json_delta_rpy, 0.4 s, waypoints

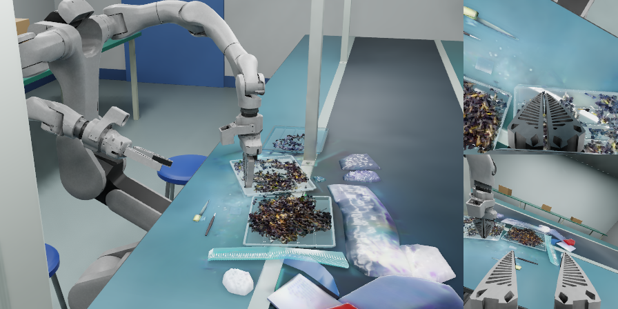R 370 -255 188, 94 1 -34, 12 -94 31, 119. L 545 53 17, 0 0 -100, -45 89 0, 6. Camera 927 -1674 805, -23 90 -36, 97 25 0

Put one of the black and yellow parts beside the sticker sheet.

{"left": {"position": {"x": 0.6, "y": -0.6, "z": 31.2}, "rotation": {"roll": -0.1, "pitch": -0.2, "yaw": 0.1}, "grip": 0.00}}
